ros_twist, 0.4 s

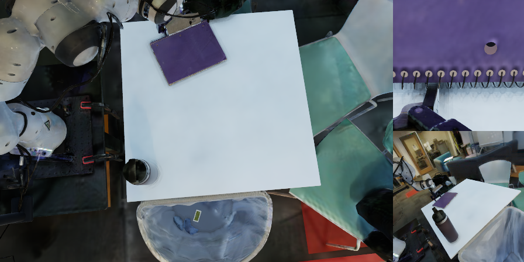R 520 404 0, 0 -1 -100, -96 -29 0, 88. Camera 529 -256 1116, 3 18 -98, 99 -12 0

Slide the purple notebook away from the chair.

twist: {linear: {x: 0.064, y: -0.128, z: 0.001}, angular: {x: 0.01, y: 0.00, z: -0.18}}
gripper: {position: 0.088}
